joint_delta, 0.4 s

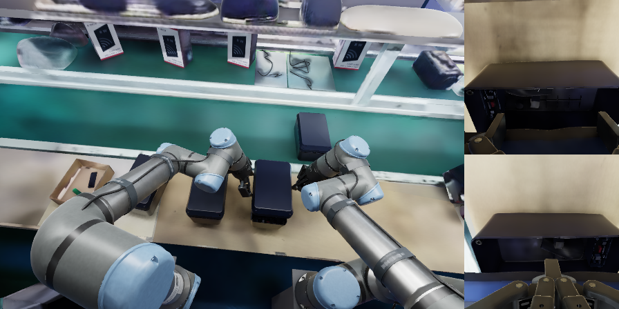R joints -69 -72 -135 -55 110 113, 346 -214 168, 0 37 -93, -100 2 0, 0. L joints -107 -87 -126 -52 69 -109, 345 -42 151, -1 -37 -93, 100 -1 0, 88. Camera -117 6 1022, 57 4 -82, 9 -100 2

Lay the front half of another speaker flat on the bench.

R471497500493508468500 L476482513517500476500
